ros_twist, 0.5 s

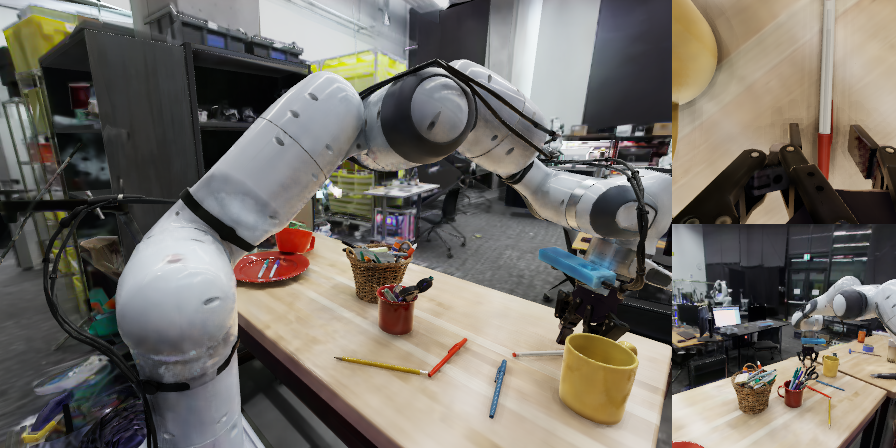R 610 -274 21, -21 16 -96, 62 79 0, 37. Camera -101 -386 409, 65 72 -24, 75 -67 0

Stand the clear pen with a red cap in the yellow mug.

twist: {linear: {x: 0.001, y: 0.000, z: 0.000}, angular: {x: 0.00, y: 0.00, z: 0.00}}
gripper: {position: 0.036}
